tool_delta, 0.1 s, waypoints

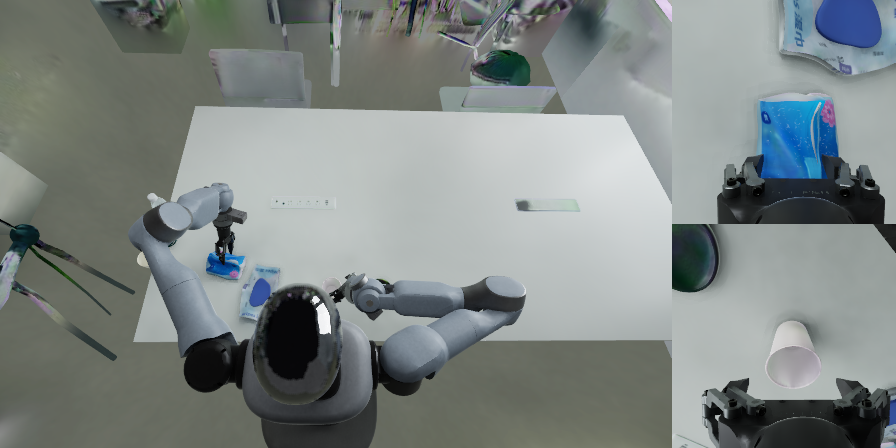R 23 1147 315, -30 89 34, -74 0 -67, 94. L -419 1238 455, -10 89 -45, -19 -46 -87, 64. Camera 1274, 2 90 45, 100 -2 0

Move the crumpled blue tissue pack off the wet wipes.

R500500500500500500499 L500499497500500500531
